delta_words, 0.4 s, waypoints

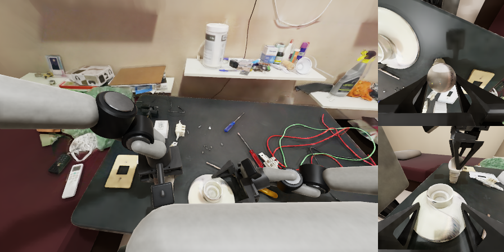R 93 450 176, -94 26 -21, -22 -1 98, 89. L -71 411 200, 0 100 -3, -98 -1 -21, 57. Base. Camera 487, 0 71 70, 100 0 0

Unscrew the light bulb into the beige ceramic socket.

R right 4 down 6 near 2 cw 1 tipright 2 open 1 L right 1 down 5 away 1 tipaway 0 close 11 B500500500
